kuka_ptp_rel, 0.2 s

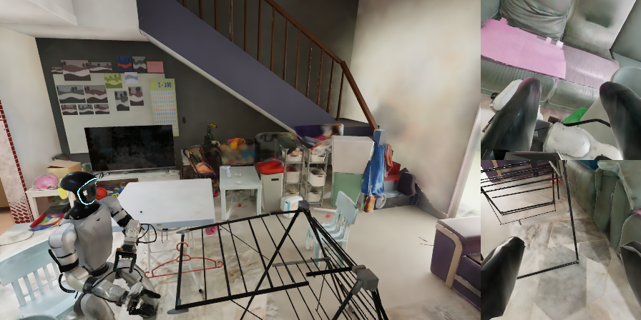R joints -13 -7 -7 18 7 9 10, 389 -168 15, 95 10 -31, 7 -99 -10, 72. L joints -48 -3 -24 -3 -49 60 0, 282 -165 182, 29 -91 -30, -86 -39 33, 45. Camera 880 -881 907, -15 94 -31, 99 16 0

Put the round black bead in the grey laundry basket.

L: PTP_REL {A1 8.58, A2 5.51, A3 5.90, A4 -7.03, A5 -2.54, A6 2.92, A7 3.29}
L: GRIP(44.7)
